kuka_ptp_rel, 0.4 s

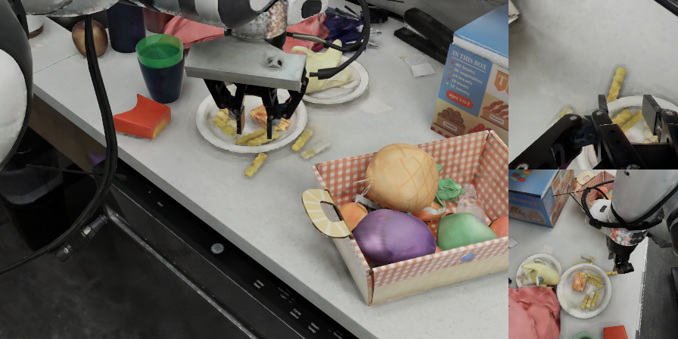R joints 1 36 6 -84 -3 122 -13, 723 72 85, 5 3 -100, -36 93 1, 38. Camera 154 -315 632, 61 42 -67, 56 -83 0

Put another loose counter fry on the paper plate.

PTP_REL {A1 0.18, A2 0.74, A3 -0.37, A4 -4.91, A5 0.25, A6 7.88, A7 2.52}
GRIP(37.8)
